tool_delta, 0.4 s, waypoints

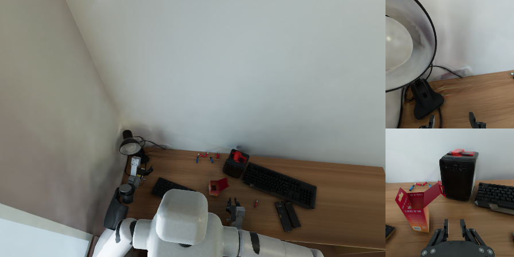R 266 1257 321, 4 31 95, 100 6 -6, 23. L -258 1235 514, 17 58 80, 98 0 -21, 70. Camera 1362, 2 84 54, 100 -3 0

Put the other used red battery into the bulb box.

R453642507472454510499 L500500500500500500501
